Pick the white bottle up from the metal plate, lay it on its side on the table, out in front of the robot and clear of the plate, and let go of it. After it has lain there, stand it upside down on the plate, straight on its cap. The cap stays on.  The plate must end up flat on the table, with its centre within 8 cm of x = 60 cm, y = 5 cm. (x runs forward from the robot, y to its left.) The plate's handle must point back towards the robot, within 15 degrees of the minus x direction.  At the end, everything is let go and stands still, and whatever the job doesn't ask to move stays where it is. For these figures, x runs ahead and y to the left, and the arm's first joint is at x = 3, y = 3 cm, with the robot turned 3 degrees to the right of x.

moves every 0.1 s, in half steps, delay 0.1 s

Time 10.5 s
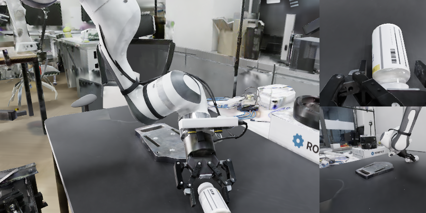C519 R527607382510559420401498486079e440481411

R499412504502508500500
R491376516508514500500
R473364557516526501500
R456366593527536503500
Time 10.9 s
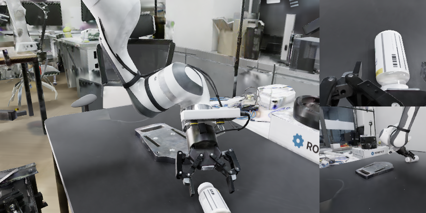C519 R528600385509560421401500488088e440477410

R438400627533544503500
R430432645538548505500
R429462651535550501460
R433478650535550499460
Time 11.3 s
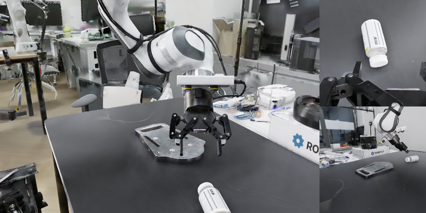C519 R523588401498572430400501504088e437468405

R437486650532550498460
R439486649532550496463
R439482651531552494472
R439480651531552492481
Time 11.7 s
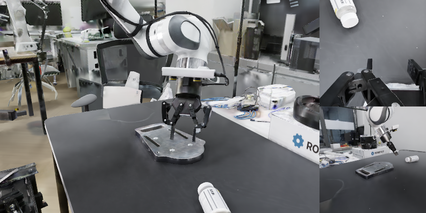C519 R512588429485585450404501529052e437468405

R441480653530550488491
R444482654530550486500
R444482654529550484500
R442482655527550482500
